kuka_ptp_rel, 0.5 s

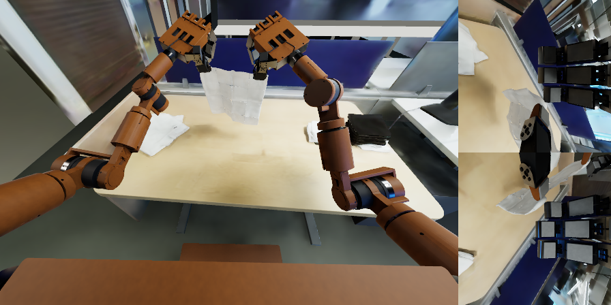R joints 158 -95 -103 -70 -137 -29 136, 754 -104 398, 34 -5 -94, -88 32 -34, 8, tips -135 -60 124, -119 -79 110, -85 -96 110, -65 -123 100. L joints -147 -92 -80 53 -112 -26 -68, 818 109 400, 35 -4 -94, 92 21 33, 8, tips -134 69 120, -116 86 109, -83 103 107, -59 126 100. Torso joints 478. Base. Head 0 49. Camera 88 0 645, 67 2 -74, 2 -100 -1

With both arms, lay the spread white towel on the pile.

R: GRIP(7.1)
L: GRIP(7.6)
SET_base({forward 18.2, left 16.4, turn_left 2.15})
